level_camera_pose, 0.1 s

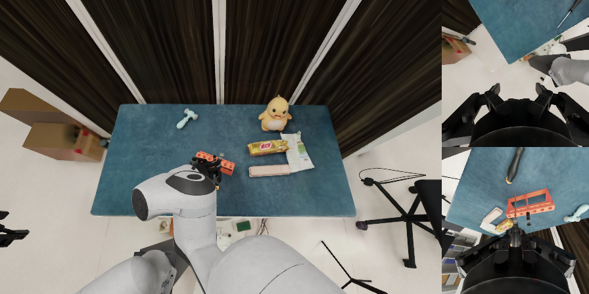R -22 625 192, 45 75 48, -76 5 65, 15. L -552 508 -6, 3 100 -2, 86 -3 -50, 85. Camera 830, 0 92 39, 100 0 0
R495656298545575548424505565015 L362627248503600498586497450085

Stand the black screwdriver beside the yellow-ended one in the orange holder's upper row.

R501650299552559561424500565000
